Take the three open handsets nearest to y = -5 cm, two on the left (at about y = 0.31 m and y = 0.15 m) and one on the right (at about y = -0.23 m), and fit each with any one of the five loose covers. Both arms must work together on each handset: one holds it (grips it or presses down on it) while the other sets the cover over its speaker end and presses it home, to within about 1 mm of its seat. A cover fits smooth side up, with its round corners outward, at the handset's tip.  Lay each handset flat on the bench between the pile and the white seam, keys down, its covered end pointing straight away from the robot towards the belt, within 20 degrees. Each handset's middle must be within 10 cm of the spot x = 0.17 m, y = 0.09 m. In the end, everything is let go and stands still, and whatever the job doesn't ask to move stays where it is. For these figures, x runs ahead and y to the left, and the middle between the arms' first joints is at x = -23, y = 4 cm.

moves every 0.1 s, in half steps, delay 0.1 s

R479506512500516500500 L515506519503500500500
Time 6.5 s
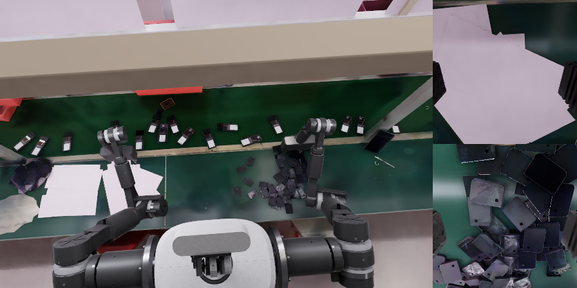C566 R596803374498600501600502508080e609785309 L386803361501600501600499504080e417781298

R460514520499532498500 L533508540507502499500
R425518535498550501500 L556514565511506501500e496502501
R406524546498564501500 L568520584514506501500e488502502
R393524552497568503495 L571524589514508501494
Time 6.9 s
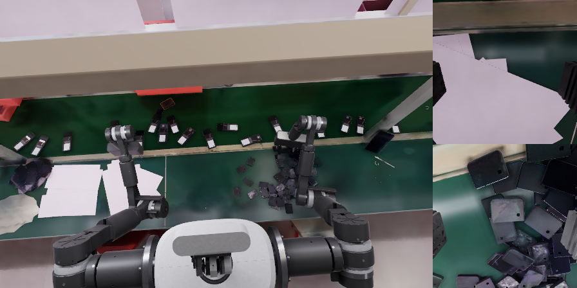C566 R586806381500600502597501476080e596784311 L394806371501600508600499503080e418781299

R390524552497568503495 L576524593516508500494
R388524550497568503495 L580524592516506500495e491492515
R388524550497568503500 L580522592516506500500e478490521
R391522550497566503500e425448525 L568522589515508503500
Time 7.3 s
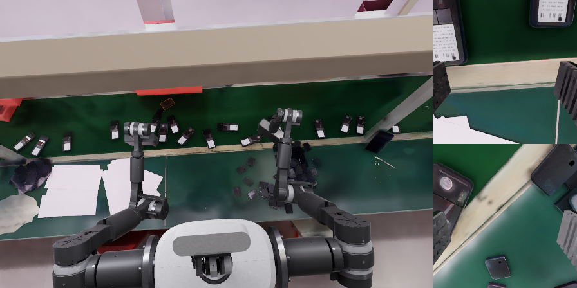C566 R565812393500600501571501429074e573777315 L409812390501598519600499499073e417780301

R394520548498564504500e444446530 L570520585514506501500
R434530533498544501500 L550526555507504499500e477490519
R459540516497522500500 L529534526e458502509
R485528504497510500500 L502522512
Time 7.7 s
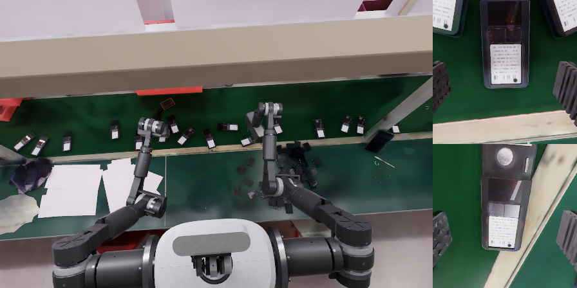C566 R548817402499600501538501407073e561768319 L421817404502596527600499496073e415778304

R495510497e515506503 L501504504
R502504496e518508500 L505496503
R509504498 L507496502
R505504496 L507498502
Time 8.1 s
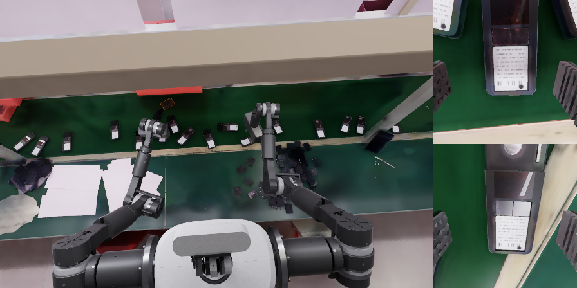C566 R546819403498600501535502406073e562767320 L420820405501597526600500496073e412778305

R503504495 L505498503
R502504496 L504498502
hold
hold
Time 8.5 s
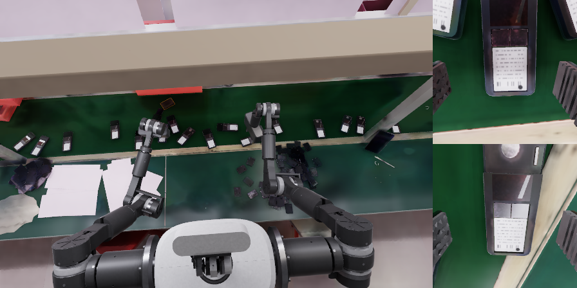C566 R547819402499600501535501406073e562767320 L420819405501596526600500496073e412778305

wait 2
R502508499 L501506502501500502500
R503514497500502500500 L504514505
R505518496 L505518503500498500500e470504501
R505520496500502500500e528514500 L504518502e460504505
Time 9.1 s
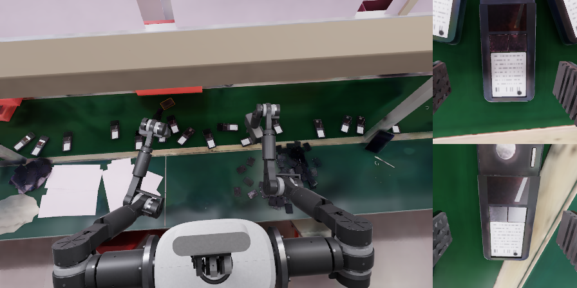C566 R547821402499600501534501406073e563768320 L422820406501596527600500496073e411778305

R505520496500504500500e534516501 L494518502500498503500
R512516498 L497514503
R504514499 L501514502e476502502
R502516499 L501516502e467502501
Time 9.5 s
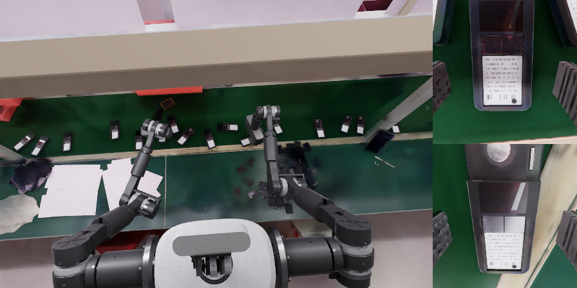C566 R548824401499600501533501405073e567770319 L423823407501596527600500498073e407778305

R500516497e521508501 L493516501
R502516499e524506504 L496514498
R507514502 L499512498
R502510499 L500512500e476500502
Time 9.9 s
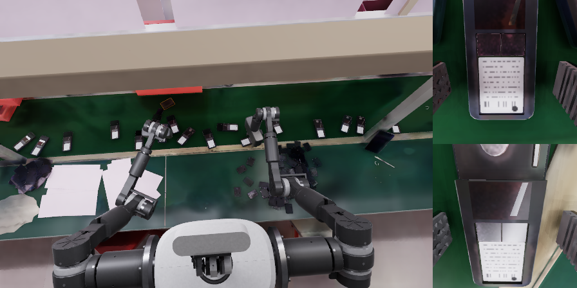C566 R548828401499600500533501406073e570772319 L422826407500596528600500497073e403778306

R500504500 L500508500e476500502
L493502501
hold
hold
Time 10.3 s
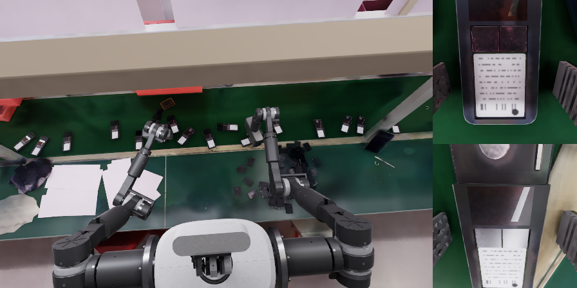C566 R548828401499600500533501406073e570772319 L422828406501596527600500498073e400778306

hold
R500502500500500500460 L500500500500500500460
R500500500500500500460 L500500500500500500460
R500500500500500500460 L502500499500500500460
R500500500500500500460 L500500500500500500460
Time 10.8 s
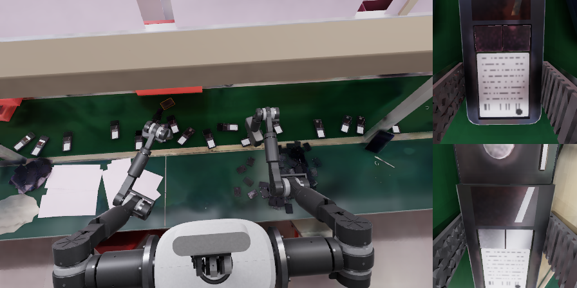C566 R548828401499600500533501406048e570772319 L422828406500596527600500498049e400778306

R500500500500500500460 L500500500500500500460
R500500500500500500460 L499500498500500500460
R499472498 L500472497
R497444497 L502444496
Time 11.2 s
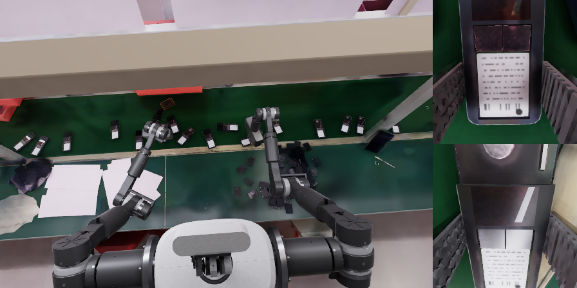C566 R548828401499600500533500405048e570772319 L422827406500596527600500498049e401779305

R461452465502472499490 L531450456
R424470430502448499490 L557470415
R407490408500438500490e503534459 L575496389e511552434
R404500405501436502490e508530462 L577502385e507550432
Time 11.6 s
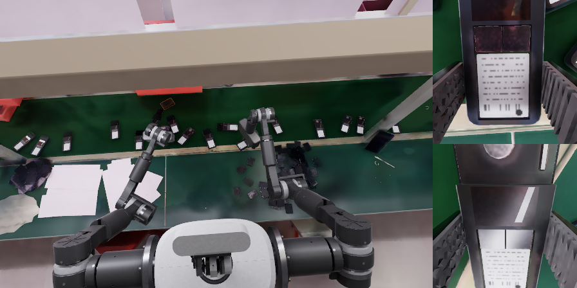C566 R538819391500600501555501416048e568774316 L429818395500596527600501498049e403782300

R411504405502436499490 L573504384
R407504403500434500490 L574506382499504498490
R403502404500434500490 L577506380
R404500405500436500490 L576504381e518532434
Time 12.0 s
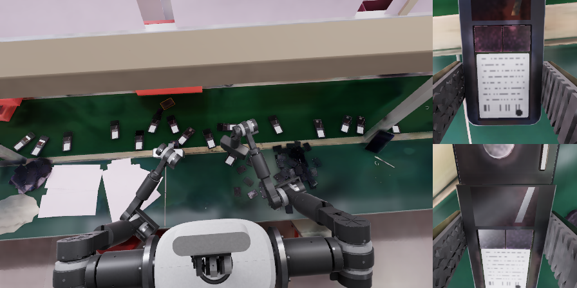C566 R519819372499600501587501451048e568779309 L443818372499596527600501497049e407791287

R410512409500438500490e493502488 L577504380500504497490e513528437
R416524414500442500490e496500493 L573504384
R454542450500466497490 L573504381
R482552481500488500490 L576502381
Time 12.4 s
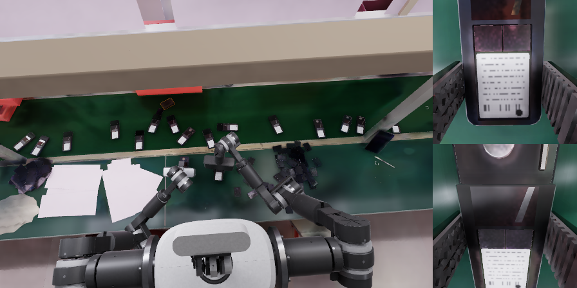C566 R501823354499600500600501491048e566780305 L458819348500596528600501496049e411797273

R496532495 L572516386499504498490
R502512496 L567528393
Re514494517 L541544433e523512427
Re516492523 L517554470e510508440
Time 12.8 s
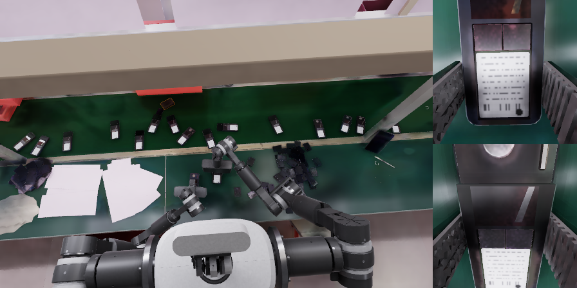C566 R500828353498600500600502494048e566781304 L471822327501596528600500495049e417800260

R505500506 L503536487
R503500503 L498512494
hold
hold
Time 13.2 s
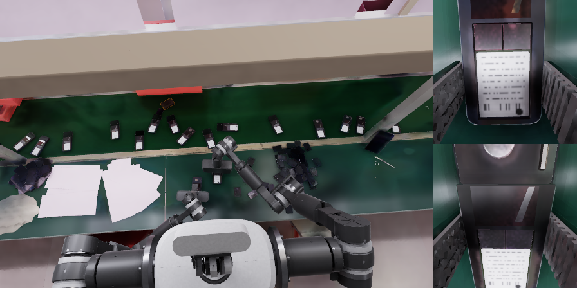C566 R500829353499600500600501495048e568780306 L473828325502596527600500495049e418801253

hold
R500500500500502500514
R500500500500502500509
R500500500500500500505
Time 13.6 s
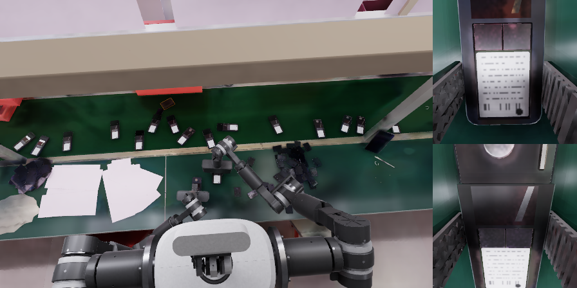C566 R500828353499600500600501494056e568780306 L473828325502596527600500495049e418801253

hold
hold
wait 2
R500476500
R500454500
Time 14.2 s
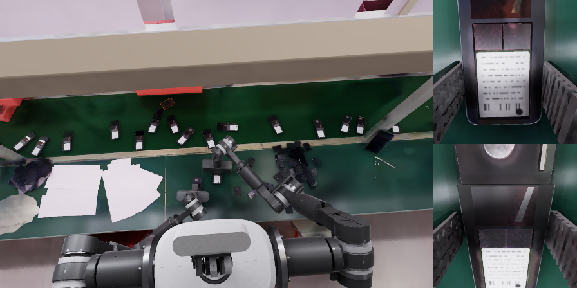C566 R500828353499600500600501494057e569780306 L473828325502596527600500495049e418801253

R533448506500482500500
R567450512502466499500
R600474521502456499500
R616492521503448500500e619504534
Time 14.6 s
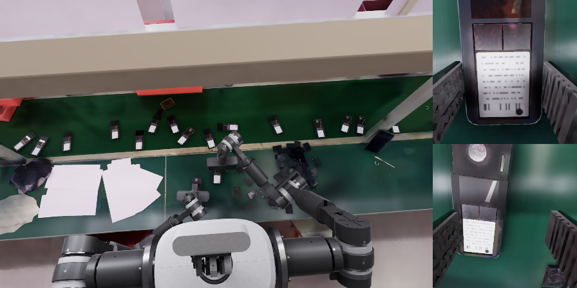C566 R509818353499600499599501512057e576779311 L473828325502596527600500495049e418801253

R621504522502450499500
R619504522502452496500
R580518515503470497500
R543534509502488499500
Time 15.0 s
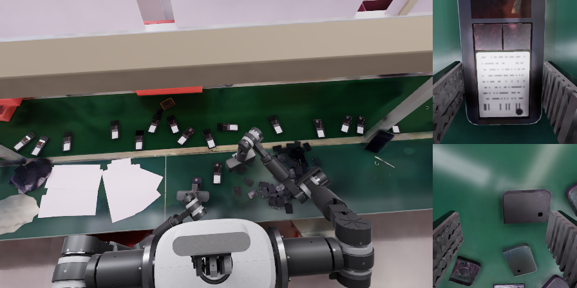C566 R530818357499600500588501547057e597779316 L473828325502596527600500495049e418801253

R517524502
R507508499
hold
hold
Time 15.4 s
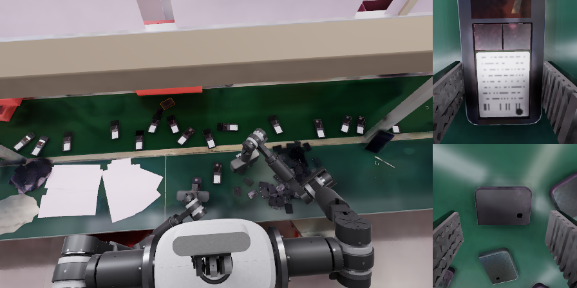C566 R534821358500600500587500550057e602780315 L473828325502596527600500495049e418801253

R500508497
R499516496
R501514494
R502514496
R500516497
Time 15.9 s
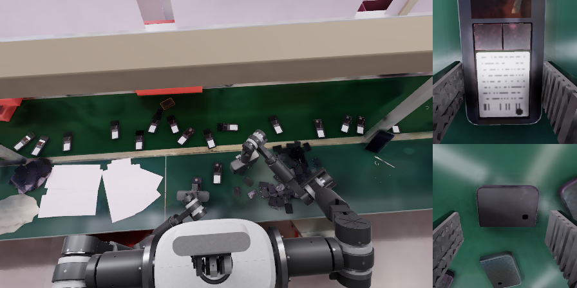C566 R534824357499600500587501550057e602780314 L473828325502596527600500495049e418801253

R500514497
R502512499
R502508499
hold
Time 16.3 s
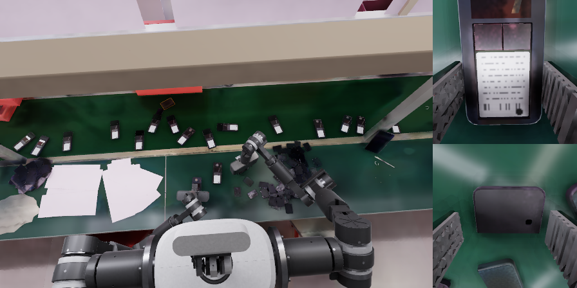C566 R534826357499600500587501550057e603781313 L473828325502596527600500495049e418801253

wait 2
R501500502
R503502503500502500500
R503506503
R501508502
R502508499
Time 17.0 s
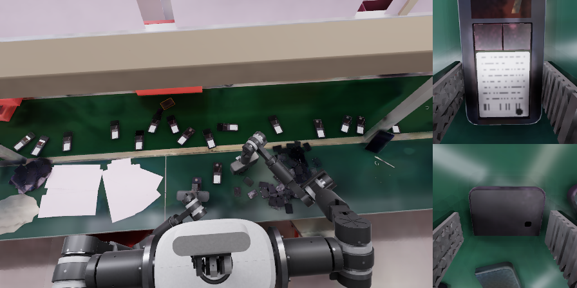C566 R534827357499600500587501550057e603781313 L473828325502596527600500495049e418801253

R502508499
hold
hold
hold
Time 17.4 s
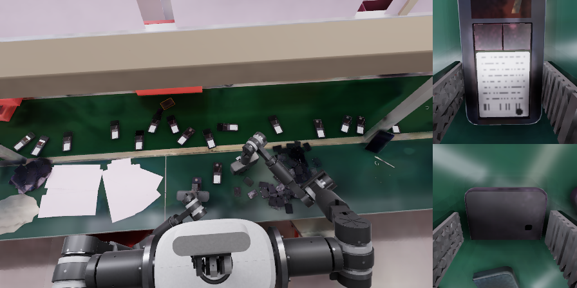C566 R534828357499600500587501549057e603782312 L473828325502596527600500495049e418801253

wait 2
R500504500
R500506500
R500504500
R500504500
R500506500
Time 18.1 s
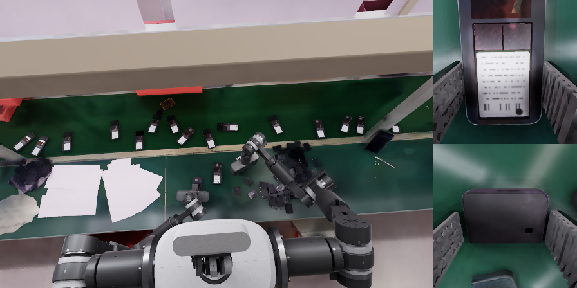C566 R534829357499600500587501549057e603782312 L473828325502596527600500495049e418801253

R500506500
R500500500
hold
hold
R500498500
R500496500
R502496499
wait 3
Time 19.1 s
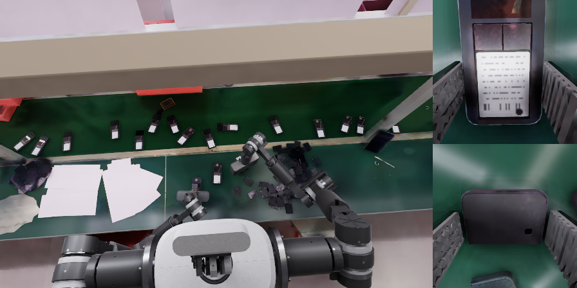C566 R534829357499600500587501549057e603782312 L473828325502596527600500495049e418801253

R498496501
R500494500
R500496500500500500460
R500500500500500500460
R498500501500500500460
R500500500500500500460
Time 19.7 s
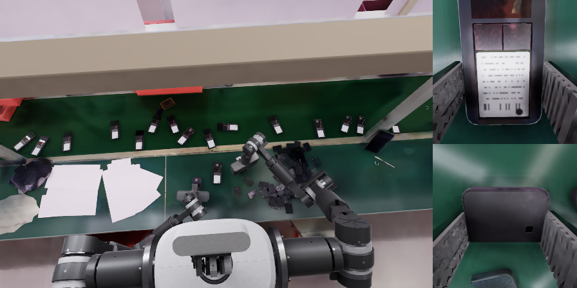C566 R534829357499600500587501549047e603782312 L473828325502596527600500495049e418801253

R500500500500500500460
R500474500
R497450500
R462442495501510502490
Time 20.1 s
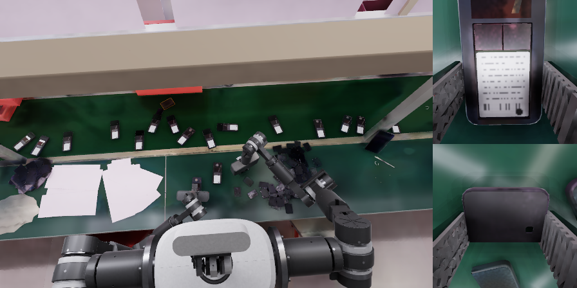C566 R535826357500600500587500550047e602781313 L473828325502596527600500495049e418801253

R427442487501520502490
R391464478501526502490
R376486475501528502490
R370496467498528501490
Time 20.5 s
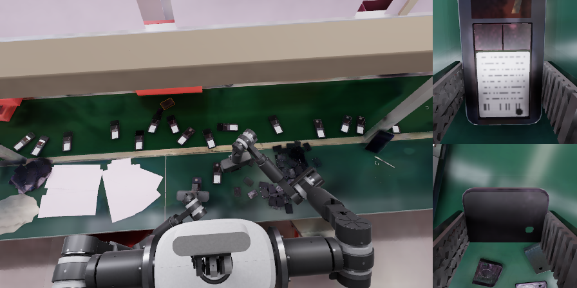C566 R520817354500600501594500534047e588779314 L473828325502596527600500495049e418801253

R371496466498528501490
R370496464500528503490
R371496466500530503490
R376496465498528501490
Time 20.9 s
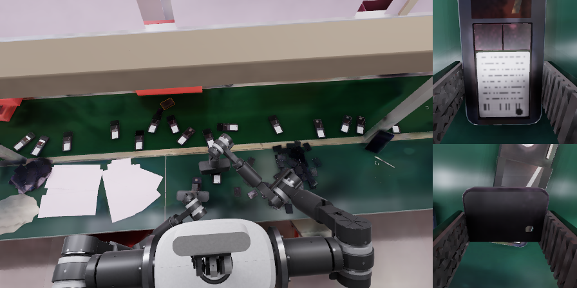C566 R495817349500600501599500511048e565776310 L473828325502596527600500495049e418801253

R380494467498526501490
R417508475498516501490
R452522482498508501490e479480506
R482518494e503490516
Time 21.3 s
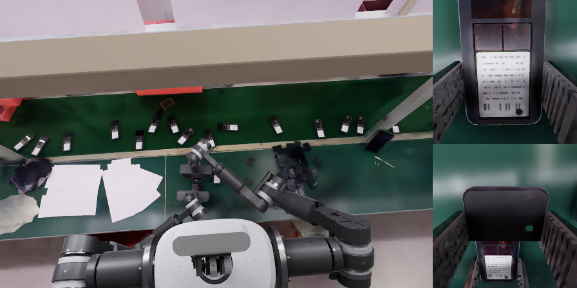C566 R475819343499600500600501495048e549770305 L473828325502596527600500495049e418801253

R501504504
hold
hold
hold
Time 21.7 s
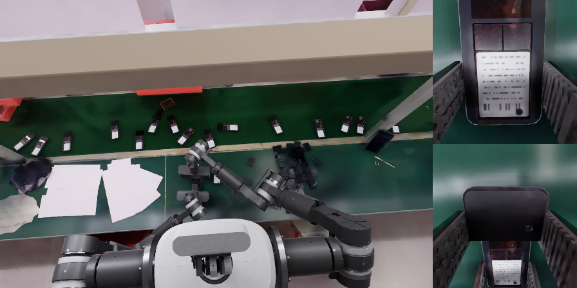C566 R473820342499600500600501494048e549768307 L473828325502596527600500495049e418801253

hold
R499508496500496500490
R498516491500494500490
R498518491
R501516494e513496515
R500510497e512494518
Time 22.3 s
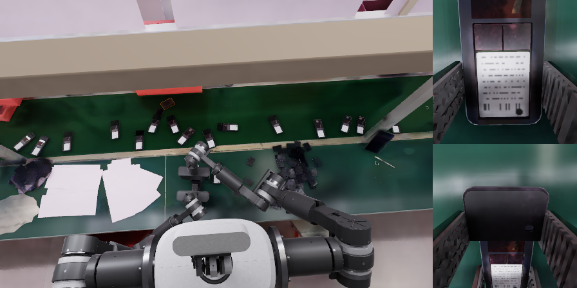C566 R473823341499600500600501496048e549769306 L473828325502596527600500495049e418801253

R505502506
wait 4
R500504500
R500508500
R500510500
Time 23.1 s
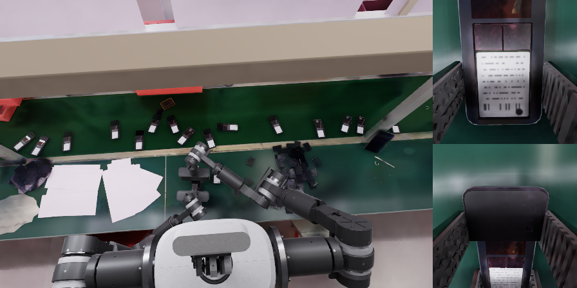C566 R473824341499600500600501496048e551768308 L473828325502596527600500495049e418801253

R500510500e510494515
R500508500e511492520
R504506505
R501506502
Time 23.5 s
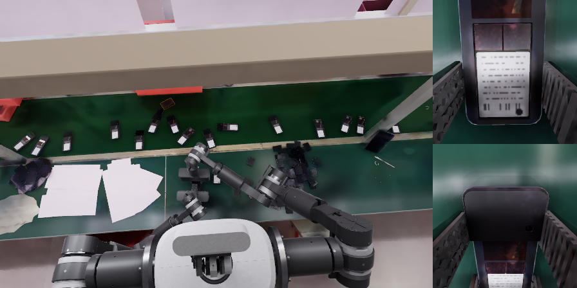C566 R473826341499600500600501496048e552768310 L473828325501596527600500495049e418801253

R500504500
R500504500
Re508492516
R503504500e511490520
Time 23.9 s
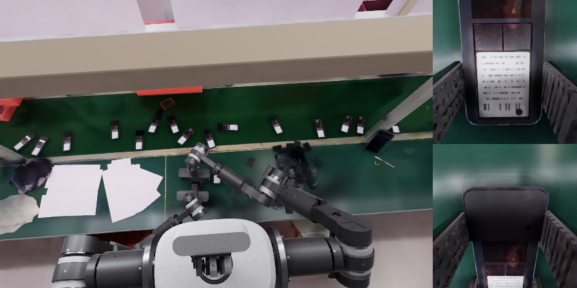C566 R473826341499600500600501496048e552767311 L472828325501596527600500495049e418801253

R504504505
R501504502
R501504502
R500500500
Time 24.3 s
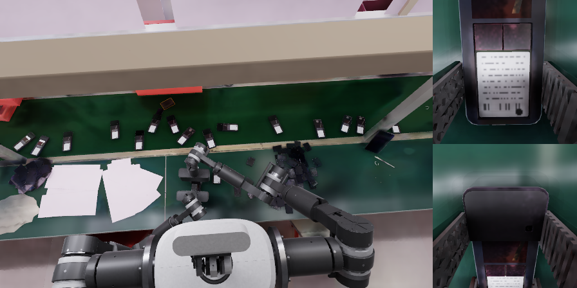C566 R473826341499600500600501496048e553766313 L472828325501596527600500495049e418801253

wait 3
R501502502500500500514
R501502502500500500507
hold
hold
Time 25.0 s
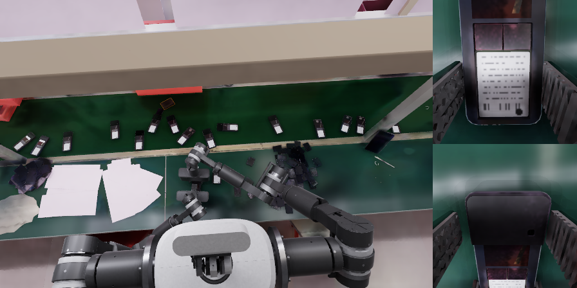C566 R472827342498600500600502496057e554766313 L472828325501596527600500495049e418801253

hold
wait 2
R500474500
R500448500
R498462510501500502473
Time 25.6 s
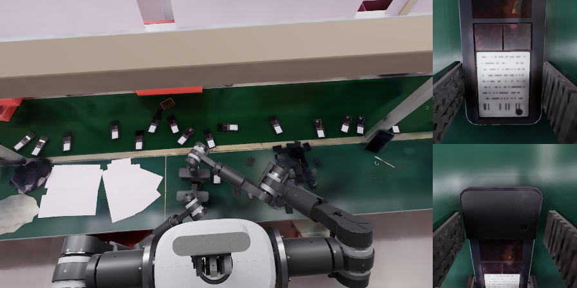C566 R474824341500600500600500496055e554766313 L472828325501596527600500495049e418801253

R497488518501500502473
R499500511500500500488
Re505490512
Re503492510
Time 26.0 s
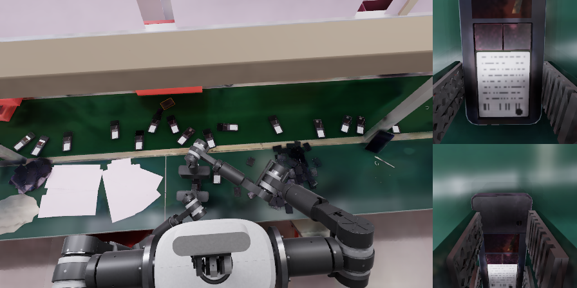C566 R473821343499600500600501496030e553764315 L472828325501596527600500495049e418801253

R503498503
hold
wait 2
R500506500
R500514500
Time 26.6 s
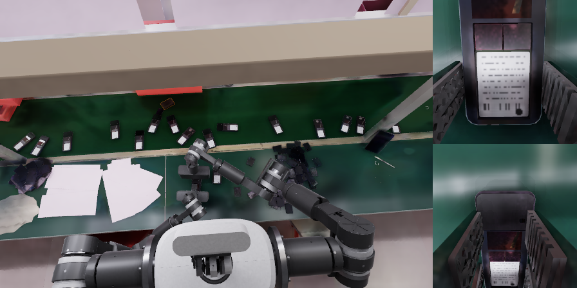C566 R473821343499600500600501497029e554763316 L472828325501596527600500495049e418801253

R500518500
R500518500
R502514499
R502510499e507494512
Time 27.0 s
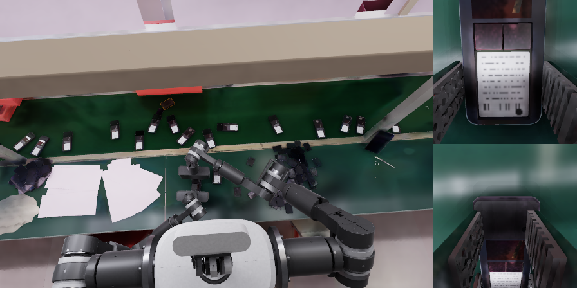C566 R473824343499600500600501496029e554764316 L472828325501596527600500495049e418801253

R502508499e507490515
R504504505
R501502502
R500504500
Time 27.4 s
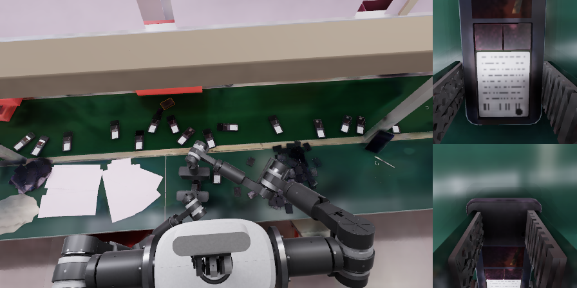C566 R473826343499600500600501497029e555763317 L472828325501596527600500495049e418801253

hold
R500502500
R500504500
Re505490512
R500502500e506490513
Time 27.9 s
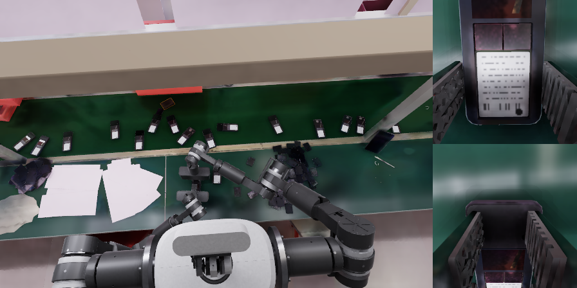C566 R473826343499600500600501496029e555763317 L472828325501596527600500495049e418801253

R503502503
R501504502
R500504500
R500504500
R500500500
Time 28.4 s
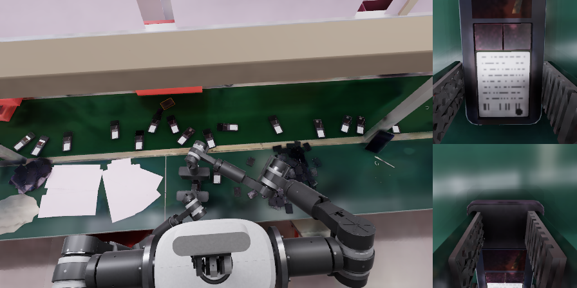C566 R473826343499600500600501497029e555762318 L472828325501596527600500495049e418801253

hold
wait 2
L500500500500500500514
L500500500500500500508
L500500500500500500505
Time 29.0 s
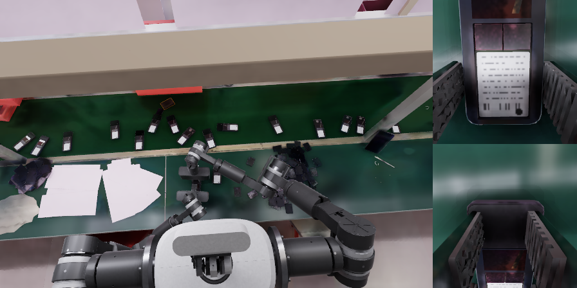C566 R473826343499600500600501497029e555762318 L472828325501596527600500495056e418801253

hold
hold
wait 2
R503474500
R503446500
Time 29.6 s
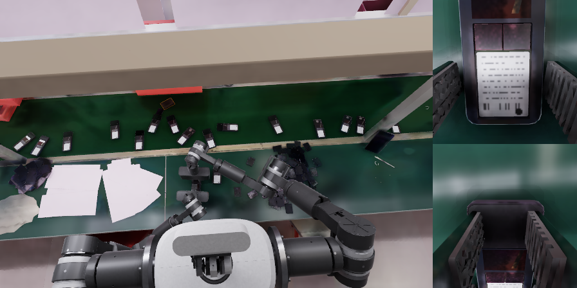C566 R473826343499600500600501497029e556762319 L472828325501596527600500495058e418801253

R549452512501528502509 L501474502
R593470522501556502509 L501448502e536492509
R623492518500554500510 L490444544500510500500e526488541
R631502509499546498507 L480454583500520500500
